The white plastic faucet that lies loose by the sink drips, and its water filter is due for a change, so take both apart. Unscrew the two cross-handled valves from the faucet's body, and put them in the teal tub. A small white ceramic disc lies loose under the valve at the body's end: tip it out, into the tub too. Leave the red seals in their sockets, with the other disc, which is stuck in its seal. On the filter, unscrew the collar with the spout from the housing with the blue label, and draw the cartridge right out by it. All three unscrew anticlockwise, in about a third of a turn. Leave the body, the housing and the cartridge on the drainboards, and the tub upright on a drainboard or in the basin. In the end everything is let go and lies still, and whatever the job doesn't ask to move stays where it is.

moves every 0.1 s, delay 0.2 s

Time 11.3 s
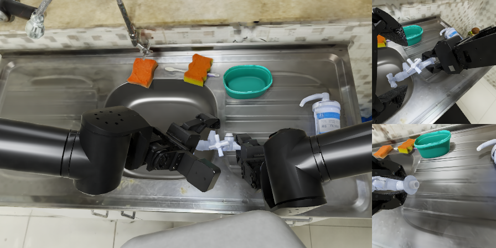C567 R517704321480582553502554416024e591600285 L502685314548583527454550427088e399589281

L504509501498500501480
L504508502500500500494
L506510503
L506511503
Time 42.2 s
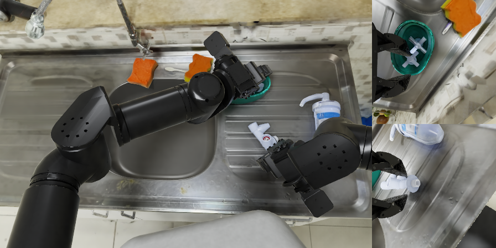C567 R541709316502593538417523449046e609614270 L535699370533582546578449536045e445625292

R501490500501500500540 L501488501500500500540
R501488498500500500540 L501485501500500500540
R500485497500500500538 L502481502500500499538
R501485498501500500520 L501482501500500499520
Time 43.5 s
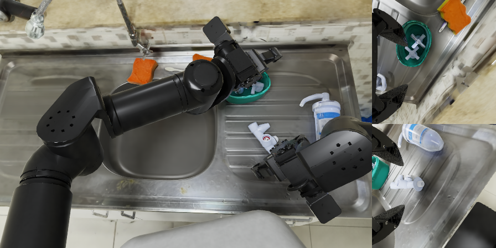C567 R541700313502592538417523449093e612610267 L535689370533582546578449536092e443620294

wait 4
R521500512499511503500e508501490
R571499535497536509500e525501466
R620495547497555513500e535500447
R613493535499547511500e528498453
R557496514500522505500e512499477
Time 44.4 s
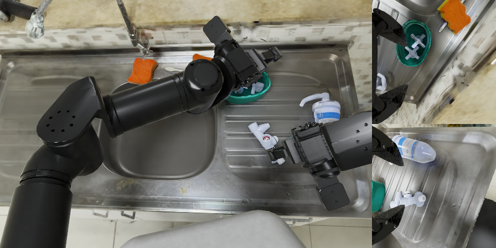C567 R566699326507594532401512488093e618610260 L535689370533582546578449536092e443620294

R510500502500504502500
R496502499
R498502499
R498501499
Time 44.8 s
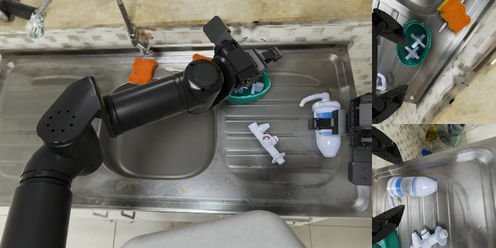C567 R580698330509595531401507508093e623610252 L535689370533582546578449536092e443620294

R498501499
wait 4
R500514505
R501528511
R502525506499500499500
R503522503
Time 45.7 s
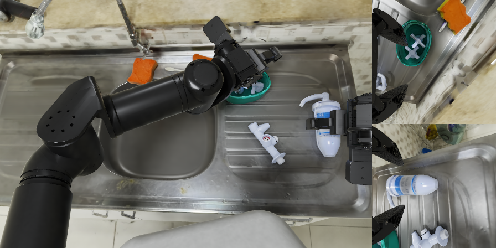C567 R579703333508594532400506507093e622611253 L535689370533582546578449536092e443620294

R503523507
R504521504
R503515501
R502507501500500500460
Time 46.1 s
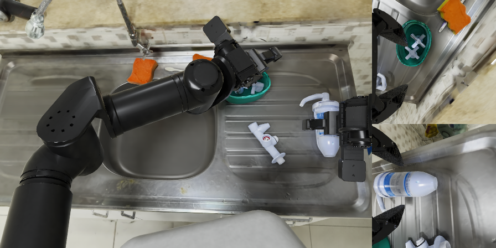C567 R580711335509595531400507507093e620614256 L535689370533582546578449536092e443620294

R501504499500500500460
R502502499500500500460
R502501499500500500460
R502501498499500500460
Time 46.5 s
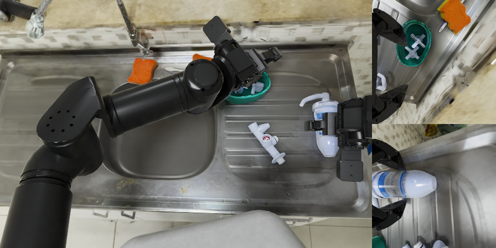C567 R580713336509594532400507507068e620615257 L535689370533582546578449536092e443620294

R502501498499500500460
R501501499500500500460
R501494499
R501486499
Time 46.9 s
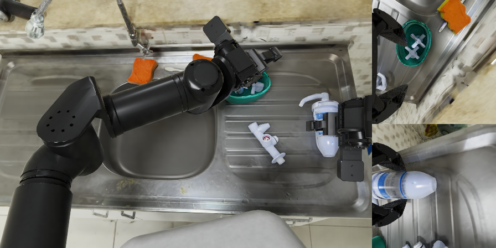C567 R580713336508594532400507507065e620615256 L535689370533582546578449536092e443620294

R500472501
R499462504
R499472507
R499488506
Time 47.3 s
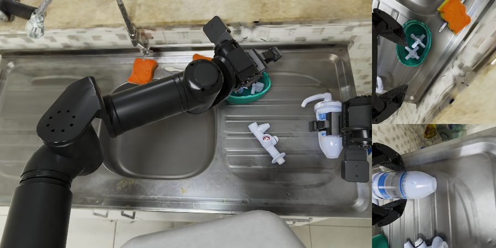C567 R581705334509595530400507506065e621613255 L535689370533582546578449536092e443620294

R499497502
R499497502
R499498502
R499498502
R500498502
R500498502
R500498501
hold
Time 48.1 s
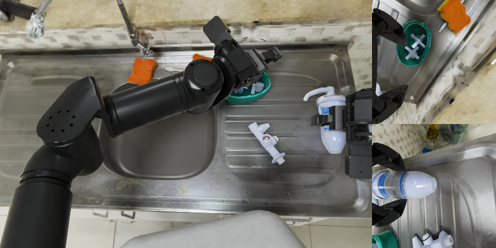C567 R581702335509595531400507507065e621611255 L535689370533582546578449536092e443620294

hold
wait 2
R499500501e499499501
R496499506502497499490e499498502
R491499511505493499490e499495503
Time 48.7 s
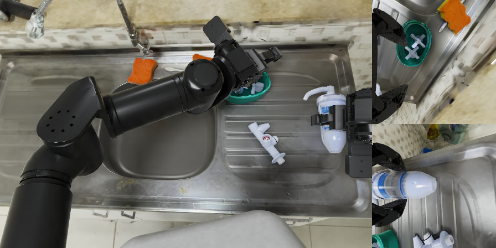C567 R581702335509594532400507507065e621611255 L535689370533582546578449536092e443620294

R486498516508490499490e499492504
R482496519510487499490e499490504
R477494520511483499490e499488505
R472493518511479499490e498485505
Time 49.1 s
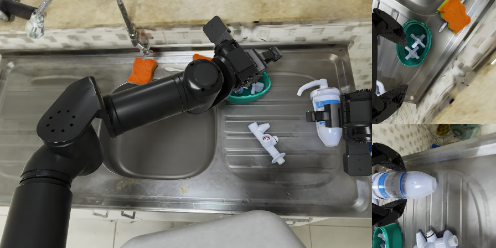C567 R576700341505591541400507496065e621609256 L535689370533582546578449536092e443620294

R468491515511476499490e498483504
R464490509511473499490e499481503
R462490500510470499490e499479502
R462492489507468498490e499478500
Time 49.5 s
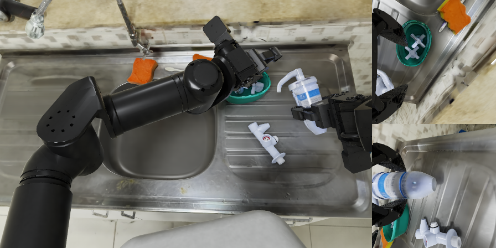C567 R562696349486581556408511462065e620602258 L535689370533582546578449536092e443620294

R465495478504467496490e499478500
R468498468502467496490e499477498
R474501459500467496490e499477496
R483505451498468494490e499478494
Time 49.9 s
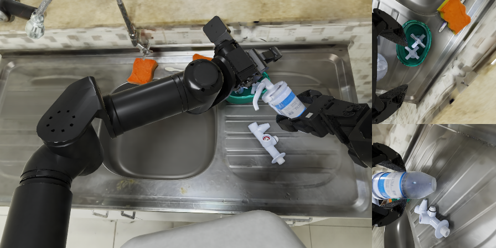C567 R546693340462578550437517424065e620593258 L535689370533582546578449536092e443620294

R491508447496470493490e499480494
R497508446495472493490e499481493
R504508448495476493490e500483492
R508507453494480493490e500486493
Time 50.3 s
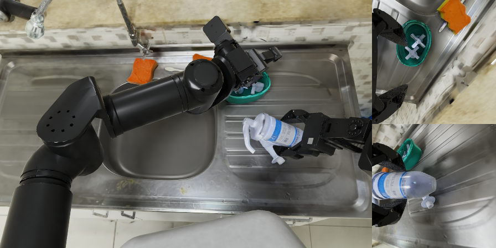C567 R541695319451583526478517404065e620585256 L535689370533582546578449536092e443620294

R510506460494484494490e500488494
R508503472496488496490e500491495
R506503482498493498490e500495497
R503502492e500498499
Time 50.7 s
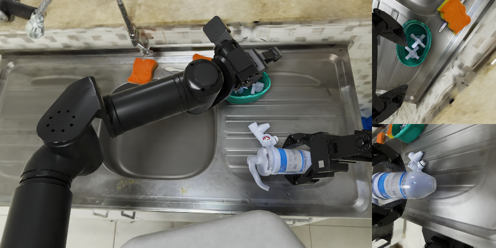C567 R545697303454589508504511401065e620581253 L535689370533582546578449536092e443620294

R501501496
R500501498
hold
R500501498
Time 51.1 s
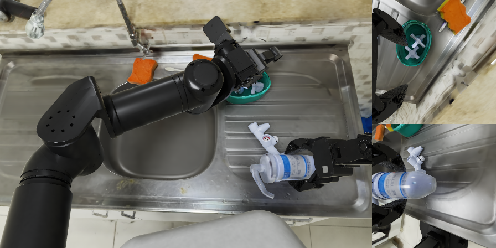C567 R546697302455589507506511401065e620579252 L535689370533582546578449536092e443620294

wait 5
Le499500500
L499500501502501501500e499500500
L498500502505503503500e499499500
L498500502507505505500e499498500
L496500504509506507500e499498501
L496499504511507509500e499497501
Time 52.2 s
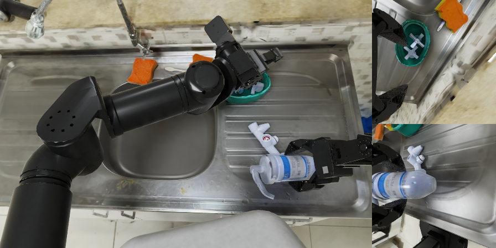C567 R546697302455589507506511401065e620579252 L535688371532581548580449532092e443620294

L495500504512509510500e499497501
L496499503513510511500e499496501
L495498504515511512500e499496501
L496497503517512514500e499495501
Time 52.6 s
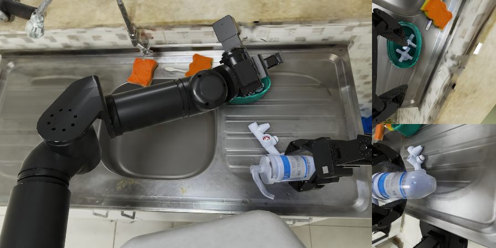C567 R546697302455589507506511401065e620579252 L534688372528577558589457515092e442619294

L496497503517513515500e499495501
L498496501518514516500e499495501
L499495500519515516500e498494501
L501496497520517516500e498493501
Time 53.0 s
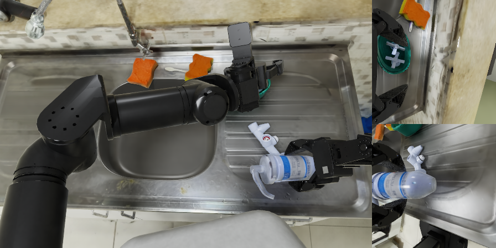C567 R546697302455589507506511401065e620579252 L533685374524567571597476490092e442617294

L501495496521517517500e497493501
L502495493521517518500e497493501
L503496490521518518500e497493501
L504496488521519517500e496492501
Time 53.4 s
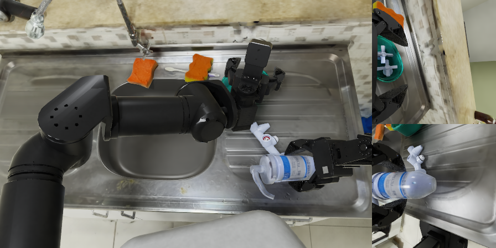C567 R546697302455589507506511401065e620579252 L534681374528548583592512462092e441614295

L503497485521519517500e496492501
L503499482522519517500e496492501
L504500478521520517500e496492501
L503503474521520517500e496492501
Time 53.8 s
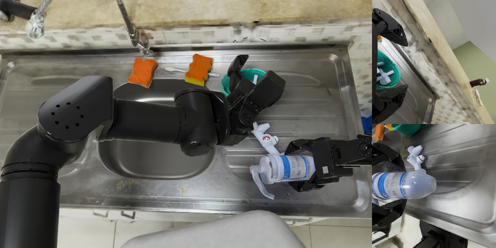C567 R546697302455589507506511401065e620579252 L537678368542530586571547448092e440611295

L503502472520520515500e496491501
L501506469519520515500e496492501
L499506468519520514500e495492501
L497508466518520513500e495492500
